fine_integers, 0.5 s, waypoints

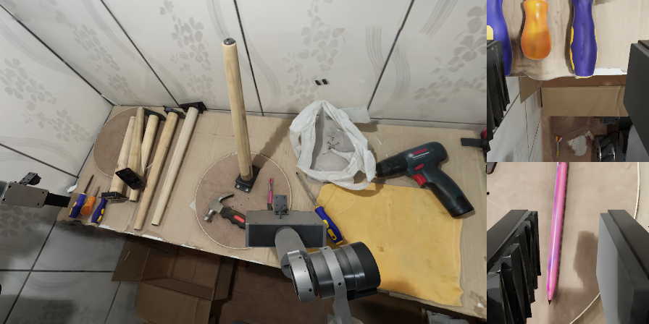R 604 -54 93, 42 25 -87, 20 -96 -19, 24. L 516 530 162, 9 0 -100, 0 -100 0, 50. Camera 492 -126 681, 35 28 -90, 21 -95 -21
60372,-5401,9314,-28258,-2198,-6723,2377,51557,52983,16225,-31368,-11,-1479,4971

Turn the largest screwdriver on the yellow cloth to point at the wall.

60195,-16996,8192,-28094,-8474,-6142,4712,51557,52983,16224,-31367,-10,-1478,4990
